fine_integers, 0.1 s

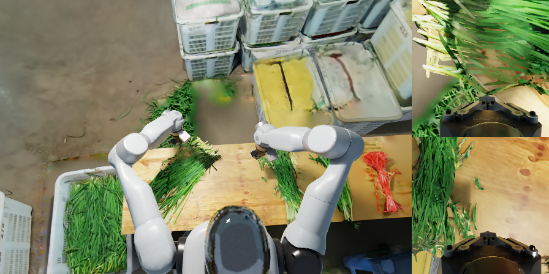R 450 -178 108, 0 0 -100, -35 94 0, 0. L 561 237 13, -1 0 -100, -74 68 1, 0. Camera 22 51 1371, 40 3 -92, 2 -100 -2
45030,-17848,10757,5608,-30861,31,0,56126,23656,1252,12601,-28725,-103,0

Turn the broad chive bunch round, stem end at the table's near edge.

45016,-17863,10748,5622,-30861,33,0,55778,22740,1087,12624,-28753,-35,0
